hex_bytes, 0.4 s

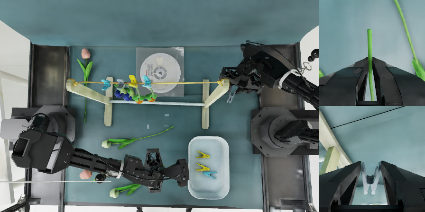R 258 858 150, -8 96 -25, 95 -1 -32, 21. L -50 882 -146, -2 100 0, 5 0 -100, 1. Camera 975, -3 99 10, 100 3 0

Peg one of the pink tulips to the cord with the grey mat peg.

7A360941AA3095156AB598997265689D699F6B6FFF
